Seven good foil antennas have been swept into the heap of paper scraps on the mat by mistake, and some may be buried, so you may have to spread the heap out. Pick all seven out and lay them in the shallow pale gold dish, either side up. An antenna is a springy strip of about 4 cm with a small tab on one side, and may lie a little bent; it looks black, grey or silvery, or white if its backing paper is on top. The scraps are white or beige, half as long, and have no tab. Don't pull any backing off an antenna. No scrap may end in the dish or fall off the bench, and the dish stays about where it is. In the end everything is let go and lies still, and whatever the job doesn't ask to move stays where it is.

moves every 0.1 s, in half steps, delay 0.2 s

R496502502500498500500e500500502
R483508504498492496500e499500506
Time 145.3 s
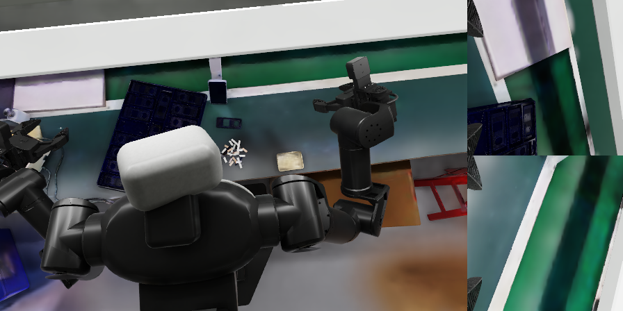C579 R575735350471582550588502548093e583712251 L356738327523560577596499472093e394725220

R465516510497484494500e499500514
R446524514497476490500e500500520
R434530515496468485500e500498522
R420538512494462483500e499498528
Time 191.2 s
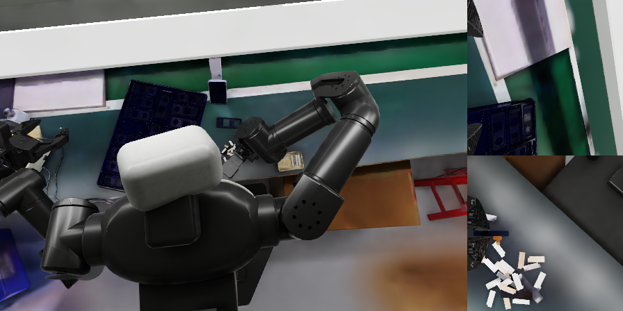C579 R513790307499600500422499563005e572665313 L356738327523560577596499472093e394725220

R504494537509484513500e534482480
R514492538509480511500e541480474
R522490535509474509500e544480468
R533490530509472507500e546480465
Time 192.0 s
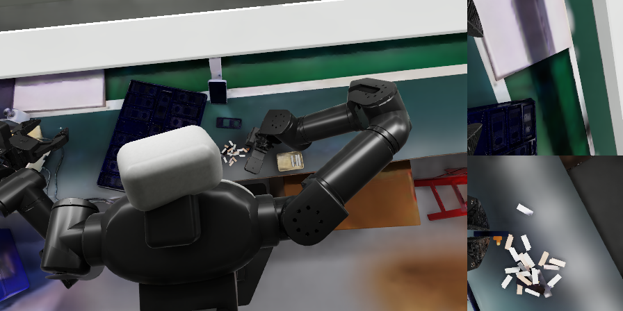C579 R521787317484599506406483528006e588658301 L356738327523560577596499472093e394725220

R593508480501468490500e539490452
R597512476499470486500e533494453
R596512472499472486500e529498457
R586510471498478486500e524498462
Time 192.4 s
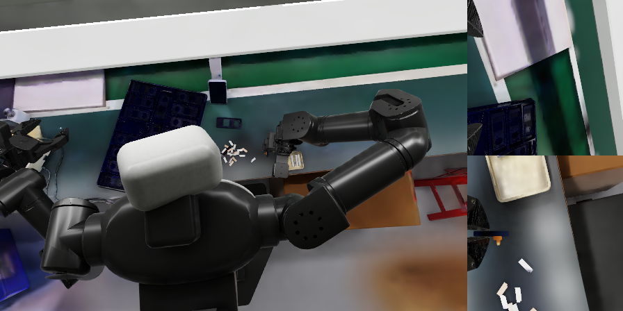C579 R539789312490599503401490503006e595656292 L356738327523560577596499472093e394725220

R573510474497482488500e517500470
R554506484497486490500e512502477
R533504489499494494500e508502485
R512502499e503500494
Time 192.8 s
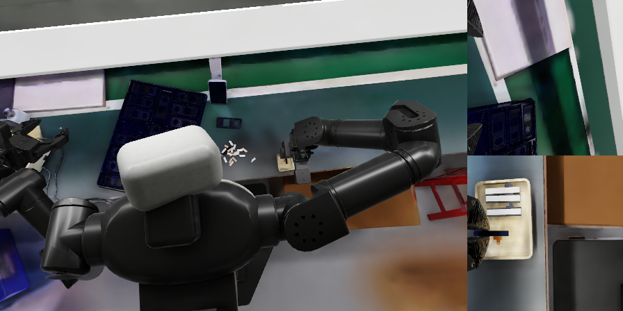C579 R555791306500600500401500488006e599656286 L356738327523560577596499472093e394725220

hold
hold
hold
hold
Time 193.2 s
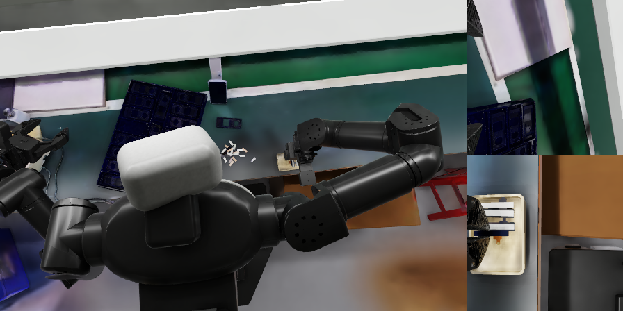C579 R556791306501600500401501487006e600656285 L356738327523560577596499472093e394725220

R498502502
R498506502
R500508498
R502510500
R502510500
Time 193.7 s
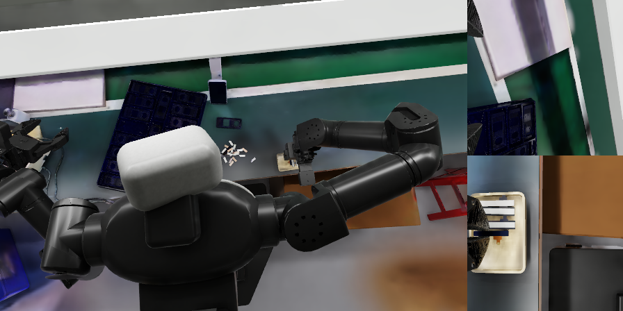C579 R556792306500600500401500487006e600657286 L356738327523560577596499472093e394725220

R502510500e500510498
R502506500e502510496
hold
hold
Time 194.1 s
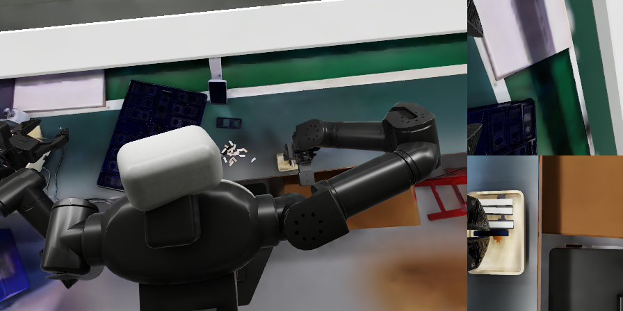C579 R556794306500600500401500487006e599657286 L356738327523560577596499472093e394725220

hold
hold
R500500500498500500514
R500500500498500500511
R500490500500500500508
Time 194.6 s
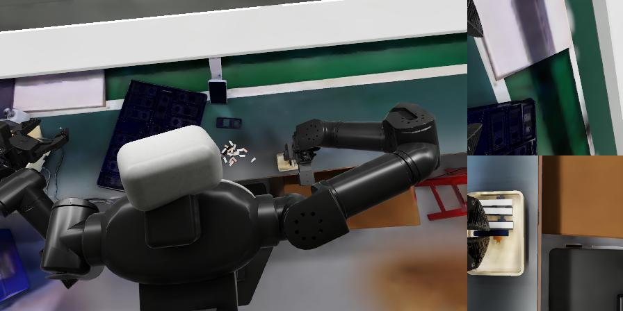C579 R556794306500600500401500487008e600658285 L356738327523560577596499472093e394725220

R500480498
R498484502
R498494504
hold
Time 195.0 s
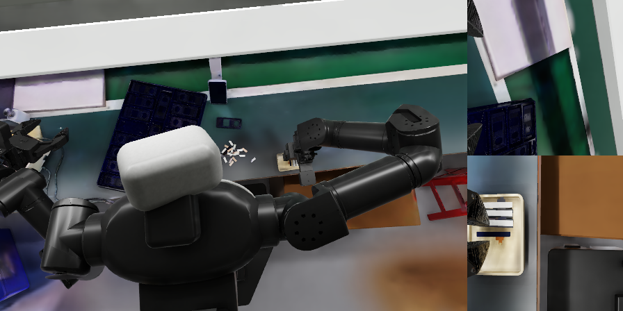C579 R556791306500600500401500487016e600657284 L356738327523560577596499472093e394725220

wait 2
R494498501e498498504
R479496510500504504500e495498512
R457494522501510508500e488496523
R438490534501514512500e480494536
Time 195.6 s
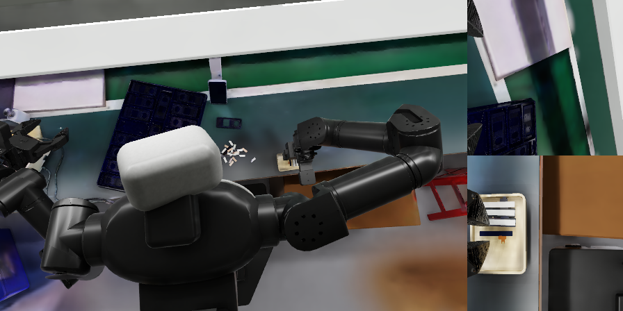C579 R555791307499600500401499489016e600657286 L356738327523560577596499472093e394725220

R422488538501518514500e473492545
R411486547502522514500e464494554
R403486546501524514500e457494560
R395488543499526514500e449498563
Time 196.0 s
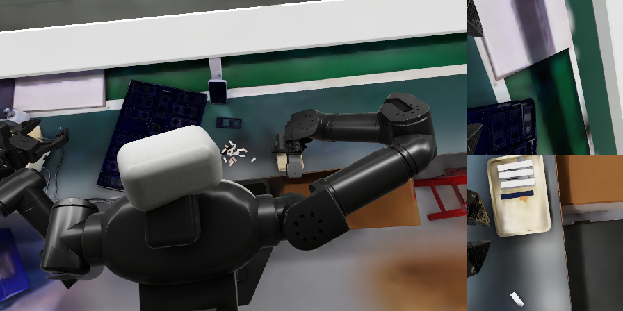C579 R540789315490599502401490503016e594656294 L356738327523560577596499472093e394725220

R391492543499530512500e441500564
R394494535497530510500e435502563
R399498525495530508500e429504561
R406504516496530504500e423508558
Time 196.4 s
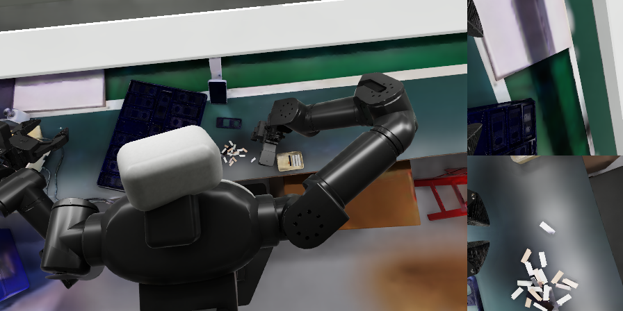C579 R519787324482598504405482526016e583655306 L356738327523560577596499472093e394725220

R415508503494528499500e420512552
R425512488492526495500e419514546
R438514479493526493500e419514540
R449514468493522491500e422514532
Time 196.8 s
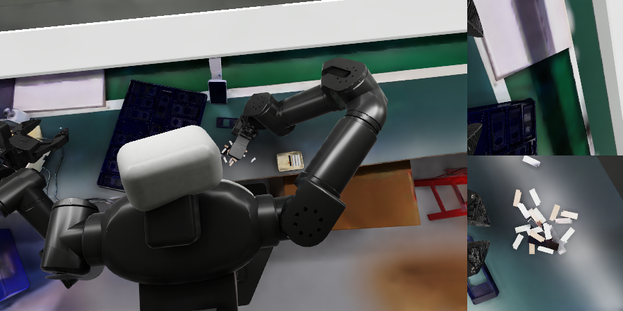C579 R502788327484599504414484548016e568657316 L356738327523560577596499472093e394725220

R464514464493518487500e427516526
R472512461495514487500e432516519
R480510460495512487500e440514514
R488508463495508487500e451512509
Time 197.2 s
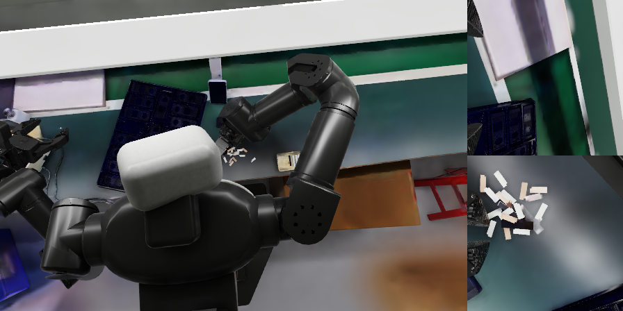C579 R495791320493600502421493561016e553659322 L356738327523560577596499472093e394725220

R491504471497504492500e465508506
R494502481e479504504
R497500492e492502501
hold
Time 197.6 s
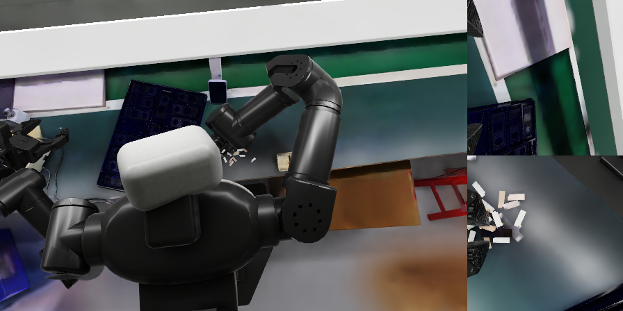C579 R494792315500600500424500565016e546661324 L356738327523560577596499472093e394725220

hold
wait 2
R494504495
R491506491
R491508489
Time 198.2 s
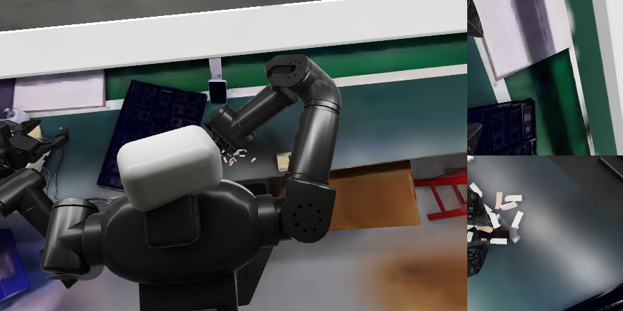C579 R494792314500600500424500565016e545662324 L356738327523560577596499472093e394725220

R493508493
R493506493
R491504493
R493504493
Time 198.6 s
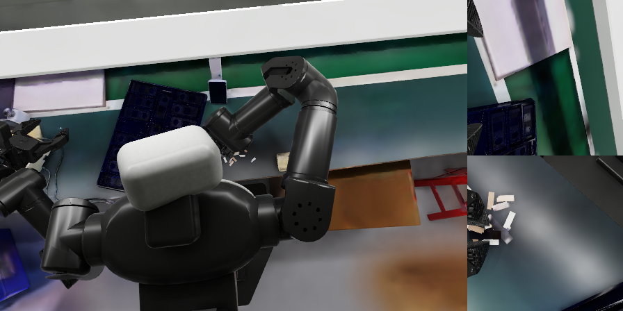C579 R492793312500600500424500565016e543663324 L356738327523560577596499472093e394725220

R492506495e504518496
R494506495e504518496
R496504496
R498504500
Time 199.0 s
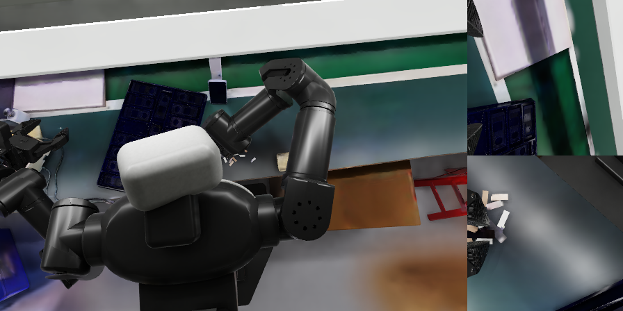C579 R491794311500600500424500564016e543665324 L356738327523560577596499472093e394725220

R498506502
R498510502
R498510502
R498510500
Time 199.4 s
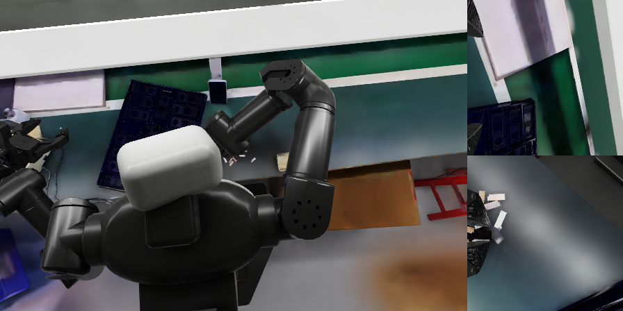C579 R491795311500600500424500565016e543667323 L356738327523560577596499472093e394725220

R500510500e507518495
R500510500e509518495
R500506500
hold
